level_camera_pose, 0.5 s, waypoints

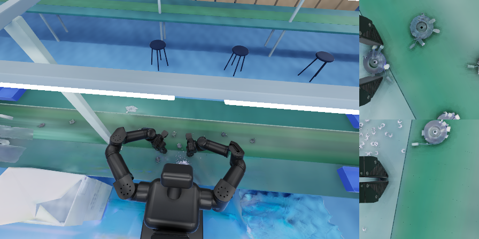R 128 1325 451, 0 100 1, 99 0 13, 6. L -129 1327 494, 0 100 0, 84 0 -55, 56. Camera 1339, 2 85 53, 100 -3 0
R532831363500600501599500513006 L468832373500600500584500445056

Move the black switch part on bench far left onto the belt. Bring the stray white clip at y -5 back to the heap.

R532831363500600500599500512000 L470826375500600500584500445046
